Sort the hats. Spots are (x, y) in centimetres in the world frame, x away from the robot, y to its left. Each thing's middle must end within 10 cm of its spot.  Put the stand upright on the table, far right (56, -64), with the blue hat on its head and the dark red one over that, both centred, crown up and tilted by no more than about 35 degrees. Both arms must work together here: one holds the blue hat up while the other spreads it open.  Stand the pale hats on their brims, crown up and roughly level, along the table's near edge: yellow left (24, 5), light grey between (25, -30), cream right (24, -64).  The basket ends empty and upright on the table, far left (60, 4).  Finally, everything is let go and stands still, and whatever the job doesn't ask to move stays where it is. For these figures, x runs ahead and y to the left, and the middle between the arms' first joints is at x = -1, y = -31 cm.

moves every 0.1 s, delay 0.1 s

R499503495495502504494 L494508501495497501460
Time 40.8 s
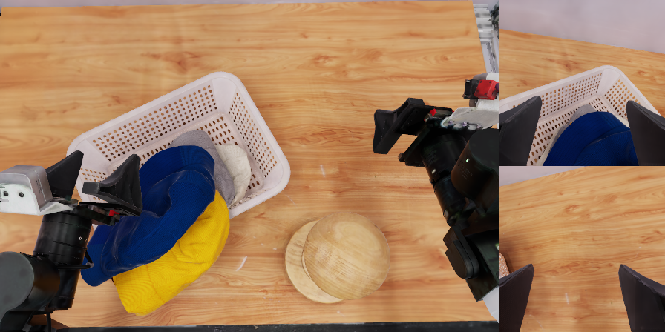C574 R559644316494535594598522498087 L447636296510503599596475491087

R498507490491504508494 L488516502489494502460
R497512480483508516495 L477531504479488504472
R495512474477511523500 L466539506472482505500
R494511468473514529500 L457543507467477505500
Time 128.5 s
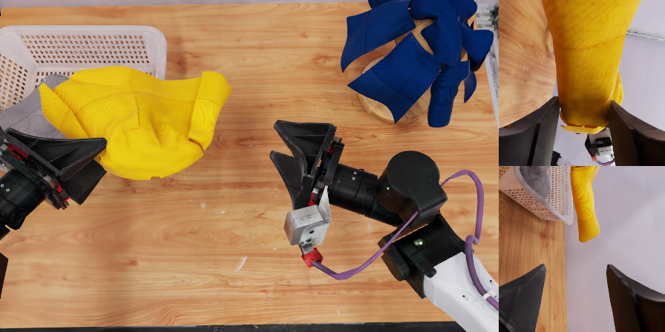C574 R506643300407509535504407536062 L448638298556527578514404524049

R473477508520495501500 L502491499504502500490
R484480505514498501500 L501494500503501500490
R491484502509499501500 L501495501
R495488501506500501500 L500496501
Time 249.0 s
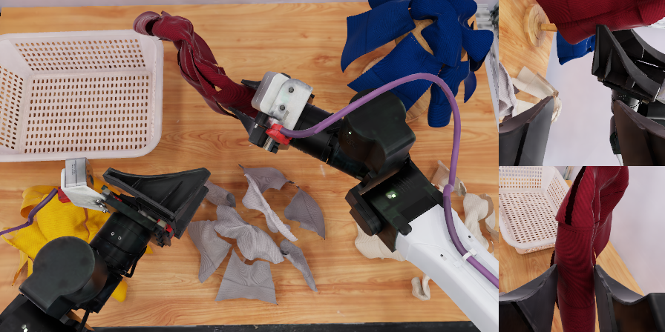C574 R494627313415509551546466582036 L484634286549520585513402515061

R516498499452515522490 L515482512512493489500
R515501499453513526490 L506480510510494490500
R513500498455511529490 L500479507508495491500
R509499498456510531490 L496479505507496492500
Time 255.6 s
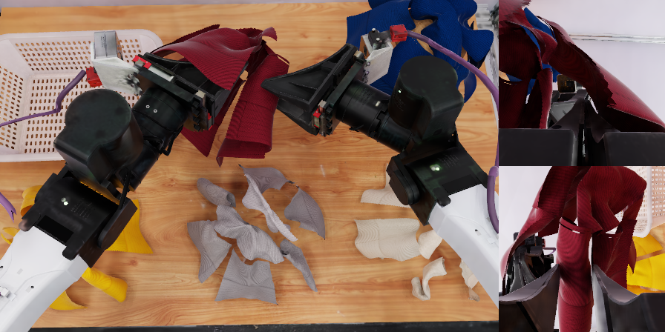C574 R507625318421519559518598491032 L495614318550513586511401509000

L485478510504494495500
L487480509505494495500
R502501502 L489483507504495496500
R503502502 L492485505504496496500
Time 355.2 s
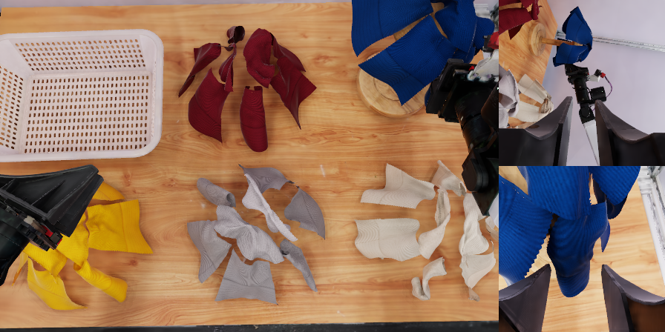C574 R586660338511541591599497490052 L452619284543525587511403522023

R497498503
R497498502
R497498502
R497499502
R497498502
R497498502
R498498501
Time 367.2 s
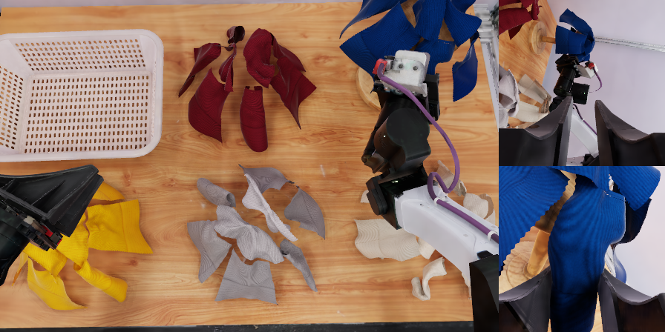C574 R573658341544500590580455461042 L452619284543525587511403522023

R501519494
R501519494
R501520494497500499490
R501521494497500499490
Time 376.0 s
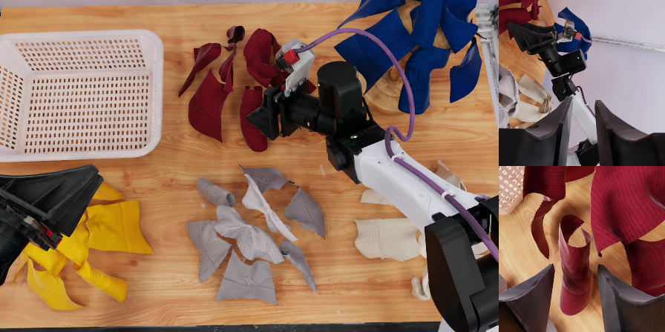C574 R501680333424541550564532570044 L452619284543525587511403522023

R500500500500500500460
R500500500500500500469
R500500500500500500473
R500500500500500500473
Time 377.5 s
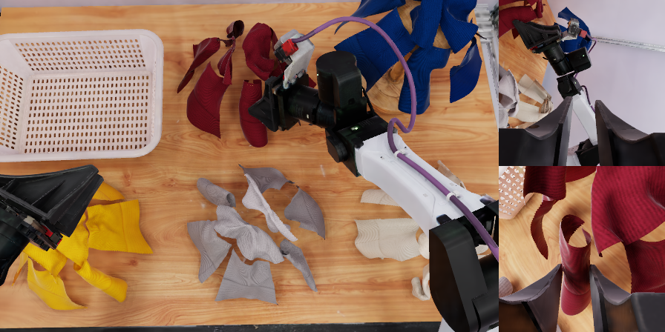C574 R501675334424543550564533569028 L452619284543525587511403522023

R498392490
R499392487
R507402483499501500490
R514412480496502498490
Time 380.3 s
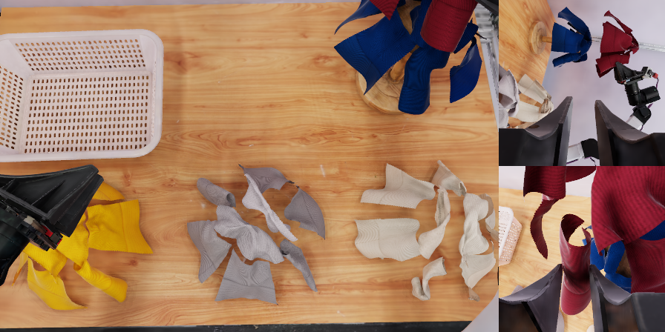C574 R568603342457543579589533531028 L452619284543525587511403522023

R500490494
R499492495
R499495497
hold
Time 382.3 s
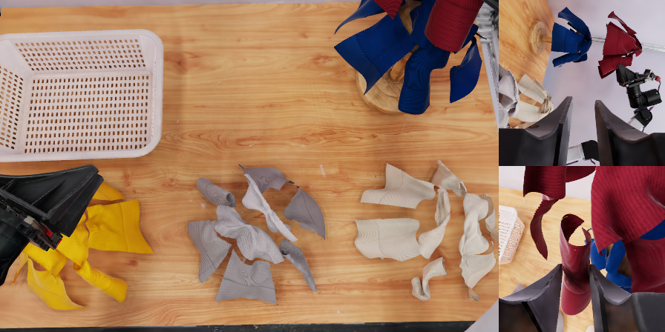C574 R568600340455541580589532534028 L452619284543525587511403522023

hold
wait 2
R500509499
R500520499
R499529497
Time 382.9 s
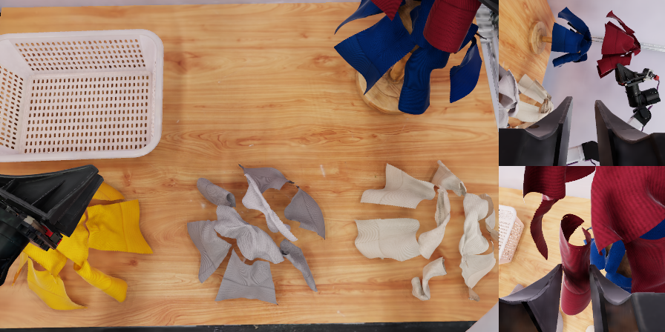C574 R568604341455543579589533533028 L452619284543525587511403522023

R500520497505501498490
R500511500509501498490
R501507502510501498490
R501507503509500498490
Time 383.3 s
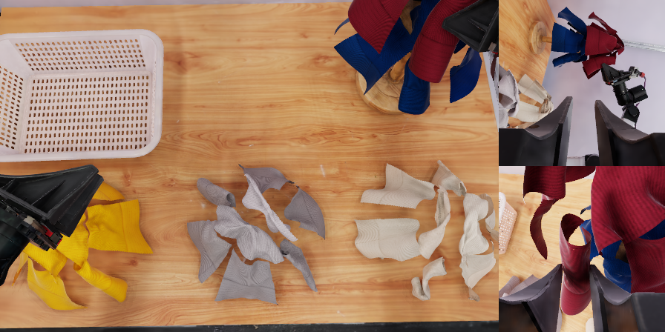C574 R568617338455546577589535530028 L452619284543525587511403522023

R501507503508500498490
R501506503506500499490
R500504501505500499490
R500497501505500499490
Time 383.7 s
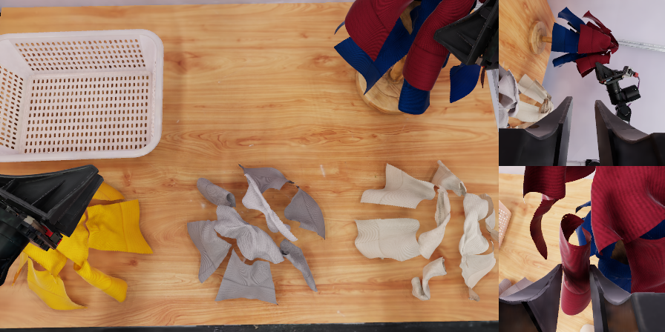C574 R568624338456544578589534531028 L452619284543525587511403522023

R500492500505500499490
R500489499505500499490
R500489498504500499490
R500491497
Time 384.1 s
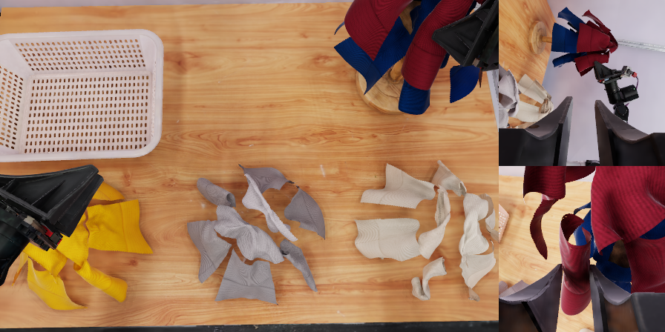C574 R568625339456542579589533532028 L452619284543525587511403522023

R500493497
R500494498
R500496499
hold
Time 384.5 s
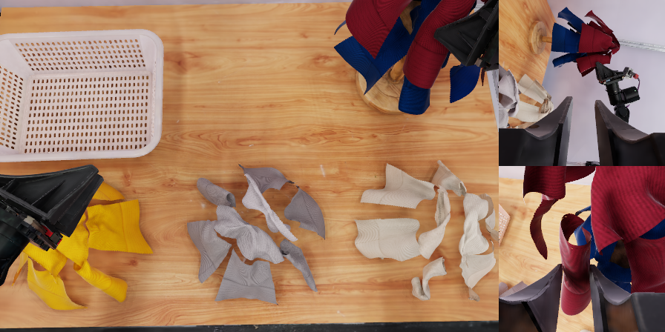C574 R568623339456541580589532533028 L452619284543525587511403522023

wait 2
R500504500
R500507500
R500509501499501500490
R500509500
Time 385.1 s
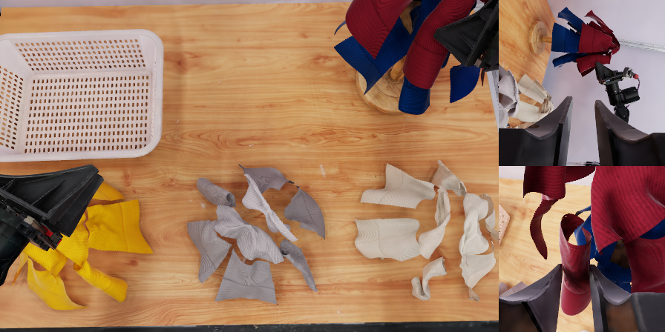C574 R568624338456541580589532533028 L452619284543525587511403522023

R500507501
R499506501
R499506501
R499506501
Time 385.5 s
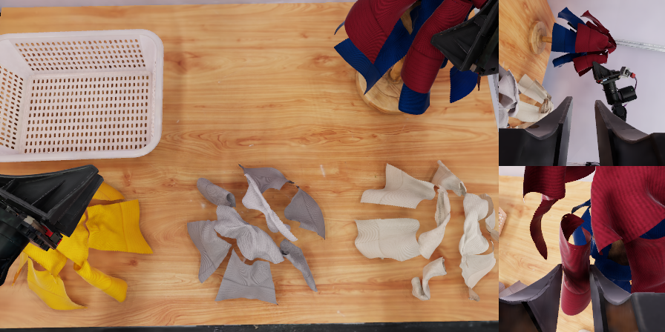C574 R568627339457542580589532532028 L452619284543525587511403522023

R498505500501501500490
R498506500
R498506501
R497504501
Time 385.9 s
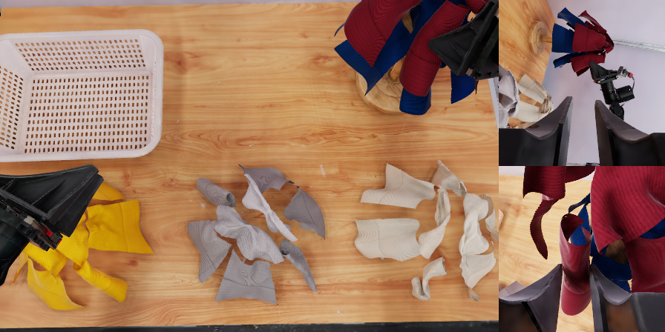C574 R569629338457542580590532531028 L452619284543525587511403522023

R497502501
R497500501
R496499500
R496499500
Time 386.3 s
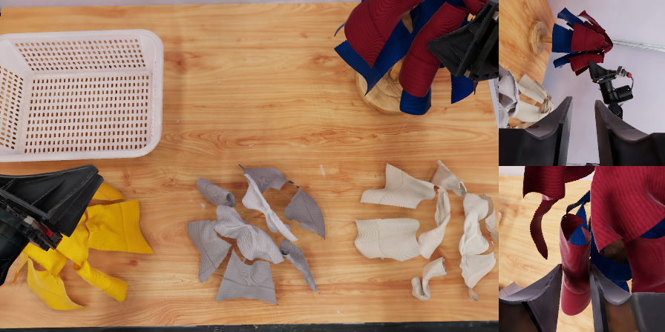C574 R569630339458542581590531531028 L452619284543525587511403522023

R496500500
R496500499
R497500499
hold
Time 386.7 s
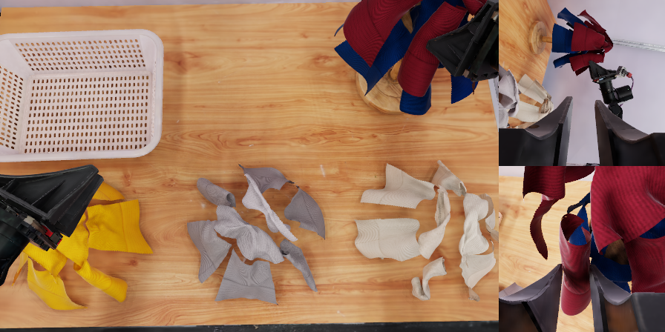C574 R568630339458541581590531531028 L452619284543525587511403522023

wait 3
R500503501
R500505502
R500507503
R500508503
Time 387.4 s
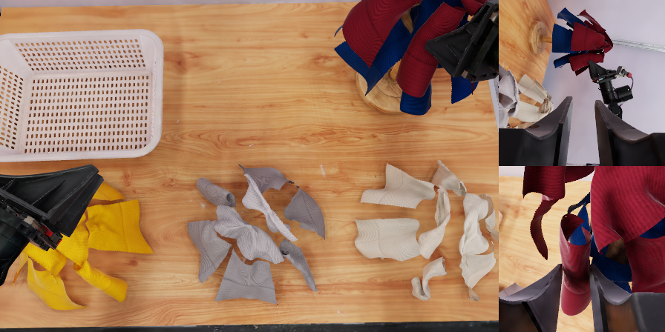C574 R568631339458541581590532531028 L452619284543525587511403522023

R501509504
R501510504
R501508504
R501507503
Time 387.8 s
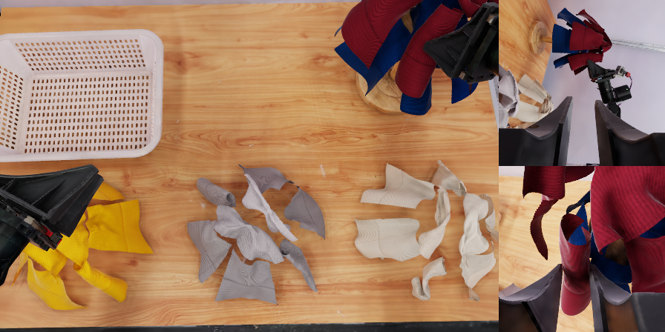C574 R568632339458541581590531531028 L452619284543525587511403522023

R501506503
R501506502
R501506502
R501506502
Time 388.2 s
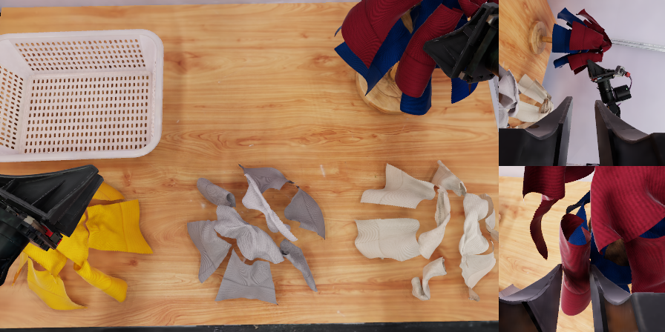C574 R568632339458540581590531531028 L452619284543525587511403522023

R501506502
R501505502
R501505502
R501505502
R501505502
R500505502
R500505501
R500503501
hold
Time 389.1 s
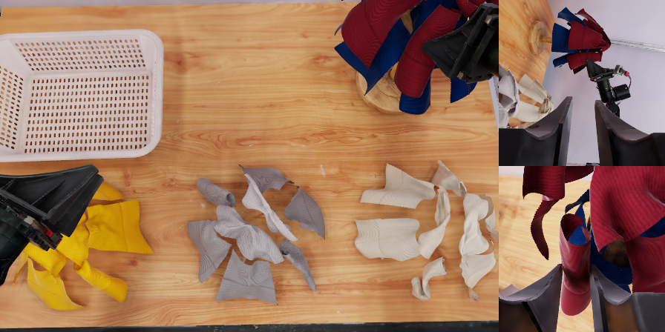C574 R568633340458541581590531531028 L452619284543525587511403522023

hold
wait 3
R500500499500500500519
R500500499500500500519
R500500499500500500518
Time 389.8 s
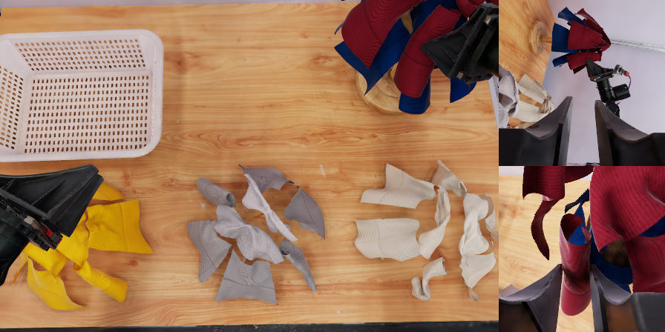C574 R568633340458541581590531531036 L452619284543525587511403522023

hold
hold
hold
hold
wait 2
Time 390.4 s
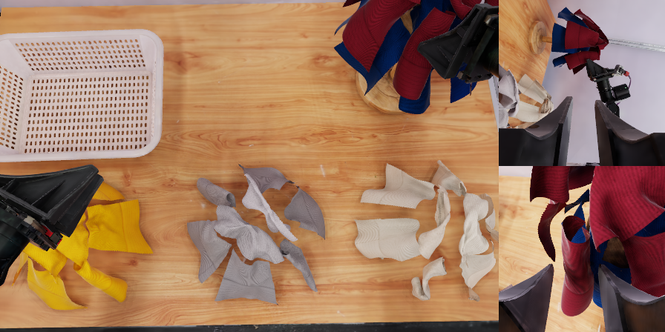C574 R568633340458541581590531531046 L452619284543525587511403522023

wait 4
R505495490
R509490480
R515484468
R518475458
R516471448
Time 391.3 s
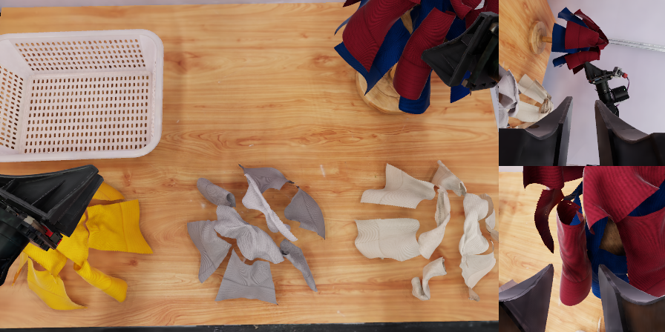C574 R571633336458542581590533530046 L452619284543525587511403522023

R510474441
R502484442
R498490447498497500500
R495497459497497501500
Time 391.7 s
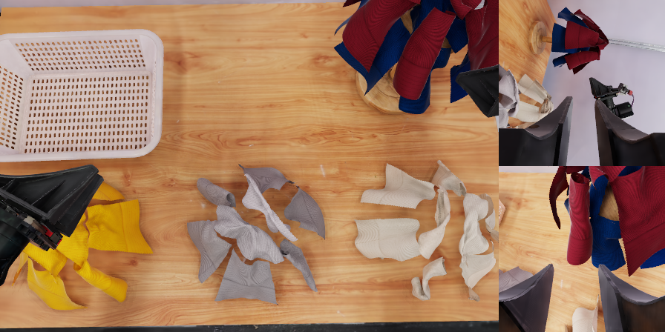C574 R576624321460539583590530530046 L452619284543525587511403522023

R496501468497497501500
R497503479497498501500
R498504487497498501500
R498503492
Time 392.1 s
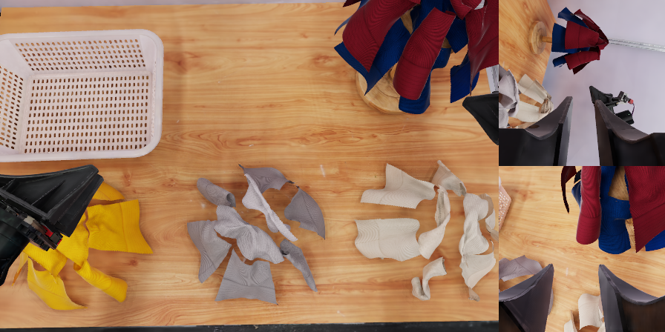C574 R576623312459539582590531531046 L452619284543525587511403522023

R498502494
R499502495
R499501495
R499501495
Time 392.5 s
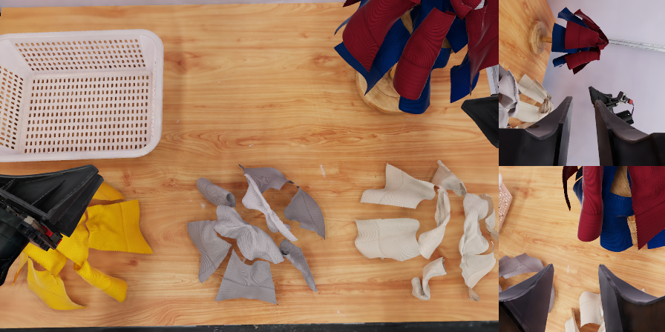C574 R576623312458540581590532531046 L452619284543525587511403522023

R499500497
R499499498
R499498499
R500498499
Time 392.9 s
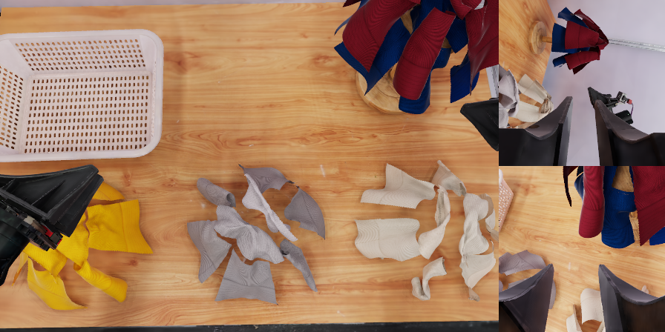C574 R575624311457541580589532531046 L452619284543525587511403522023

R500498500
hold
hold
hold
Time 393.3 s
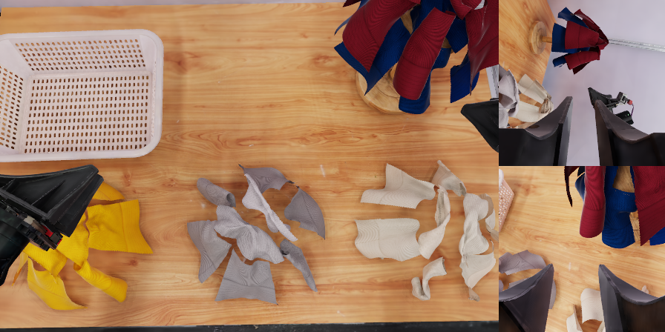C574 R575624310457541581589532531046 L452619284543525587511403522023

hold
hold
hold
hold
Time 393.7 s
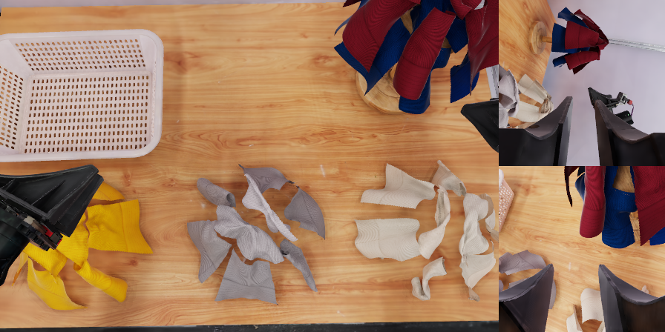C574 R575624310457541581589532531046 L452619284543525587511403522023

hold
hold
hold
hold
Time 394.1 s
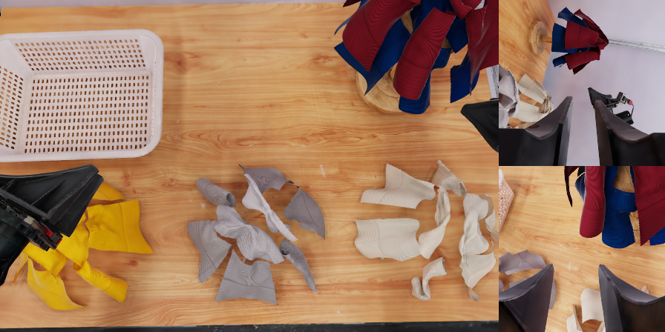C574 R575624310457541581589532531046 L452619284543525587511403522023

hold
hold
hold
hold
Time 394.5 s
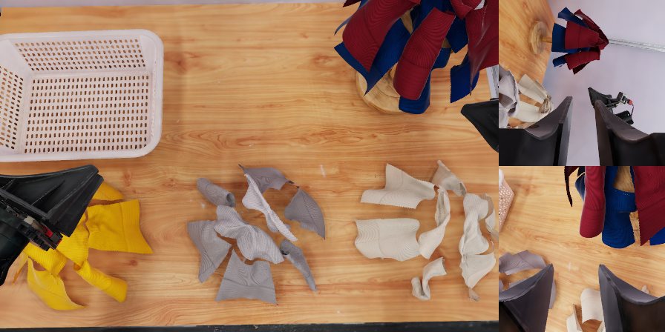C574 R575624310457541581589532531046 L452619284543525587511403522023

done
